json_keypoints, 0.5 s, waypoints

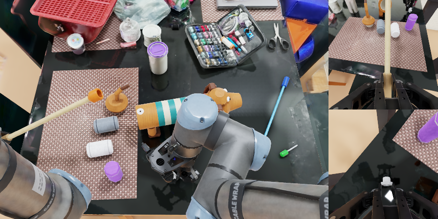R 250 -17 25, -11 14 -98, 77 63 0, 27. L 326 458 89, 11 -57 -81, -98 -19 0, 21. Camera 1 -7 854, 48 3 -88, 1 -100 -2
{"right": {"points": [263.5, -33.6, 142.8, 232.4, -32.0, 24.6, 268.6, -2.4, 24.7]}, "left": {"points": [313.1, 526.7, 186.6, 306.3, 454.6, 88.8, 346.4, 462.2, 88.9]}}

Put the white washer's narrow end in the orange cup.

{"right": {"points": [355.2, 37.8, 328.4, 340.8, 47.0, 209.2, 359.9, 53.9, 209.1]}, "left": {"points": [313.0, 526.6, 186.6, 316.1, 456.3, 88.9, 336.6, 460.2, 88.9]}}
